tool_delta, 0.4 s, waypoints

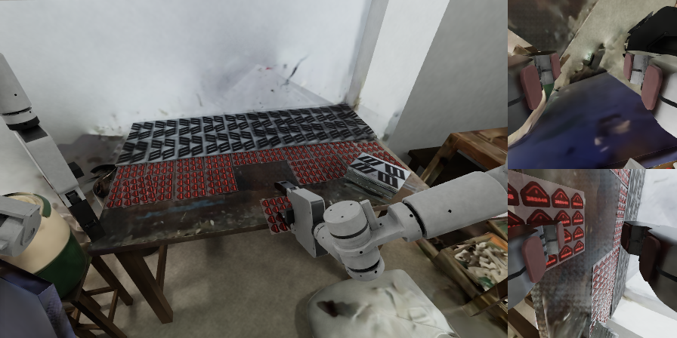R 97 641 597, -23 50 83, -10 -86 49, 95. L -433 512 392, 2 100 -6, 74 -5 -67, 102. Base. Camera 698, 0 64 77, 100 0 0

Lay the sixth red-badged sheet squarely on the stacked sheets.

R498520487494500499503 L500500500500500500500 B500500500
